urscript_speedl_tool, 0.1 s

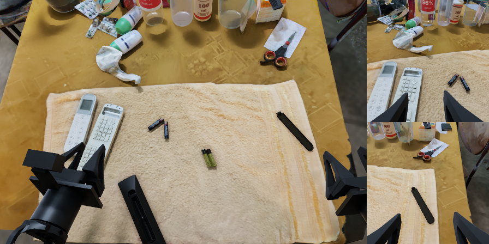R 266 448 102, -10 42 90, 99 2 10, 59. L -191 443 117, 17 38 91, 99 -4 -17, 40. Camera 584, -4 93 36, 100 5 0

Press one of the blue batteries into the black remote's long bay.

speedl(in_tool([0.040, -0.025, 0.042, 0.45, -0.18, -0.30]), a=5) # right
rq_move(154) # right
speedl(in_tool([-0.015, -0.003, -0.022, -0.41, -0.10, 0.23]), a=5) # left
rq_move(255) # left
